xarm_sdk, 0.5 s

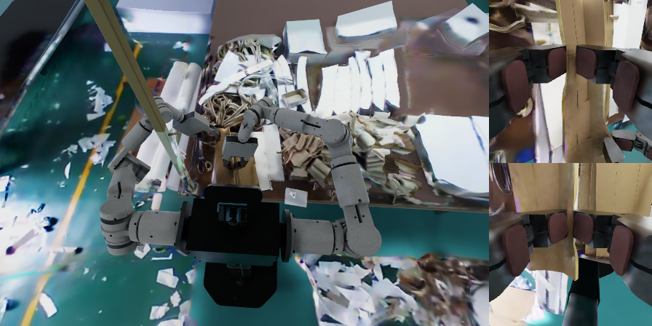R 431 65 134, -2 21 -98, 8 -98 -21, 13. L 611 173 128, 14 -50 -86, 3 -86 51, 15. Camera -199 -45 1393, 46 3 -88, 6 -100 0
right.set_servo_cartesian([430.6, 65.4, 133.9, -168.0, 0.5, 4.5])
right.set_gripper_position(106)
left.set_servo_cartesian([610.8, 173.2, 127.9, 149.4, -6.3, 5.8])
left.set_gripper_position(125)

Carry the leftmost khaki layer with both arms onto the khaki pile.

right.set_servo_cartesian([435.1, 8.1, 129.5, -167.7, 0.3, 6.8])
right.set_gripper_position(100)
left.set_servo_cartesian([611.5, 125.1, 123.5, 145.0, -5.8, 8.6])
left.set_gripper_position(121)
